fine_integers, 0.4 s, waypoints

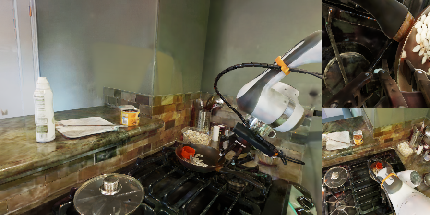R 435 -179 89, 44 12 -89, 86 24 45, 29. Camera 222 488 418, 62 -76 -20, -76 -64 7
43531,-17871,8911,17034,22352,5404,2859

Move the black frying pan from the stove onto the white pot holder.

43640,-17976,8792,17011,22349,5391,0
